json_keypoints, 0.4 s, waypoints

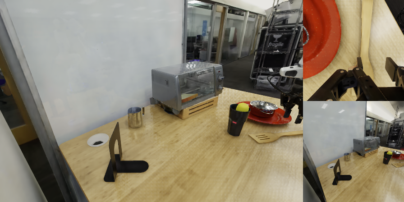R 346 -204 94, 0 -1 -100, -86 52 -1, 43. Camera 306 563 419, 71 -57 -41, -63 -77 -3
{"arm": {"points": [345.2, -203.2, 214.4, 372.7, -220.2, 94.6, 318.6, -187.6, 94.2]}}

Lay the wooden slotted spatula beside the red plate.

{"arm": {"points": [354.8, -216.8, 168.9, 381.7, -234.1, 48.9, 327.7, -200.2, 48.9]}}
